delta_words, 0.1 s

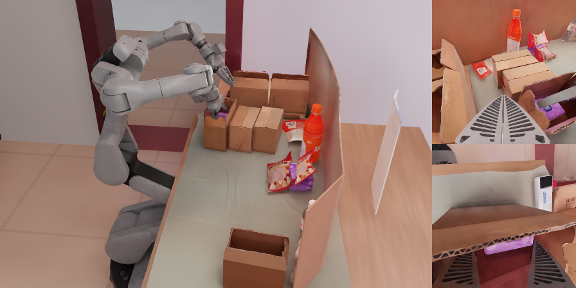R 29 1134 1874, 29 91 31, 25 -39 89, 116. L 82 1020 2041, 61 68 -41, -56 0 -83, 0. Camera 1256, 0 56 83, 100 0 0

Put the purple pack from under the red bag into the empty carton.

R up 1 away 3 tipaway 0 open 4 L right 0 tipaway 0
